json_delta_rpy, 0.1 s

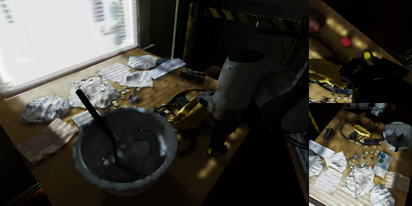R 370 62 22, -1 -1 -100, -17 99 -1, 29. Camera 466 484 534, 20 -74 -64, -96 -28 2

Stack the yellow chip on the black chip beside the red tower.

{"arm": {"grip": 0.00}}
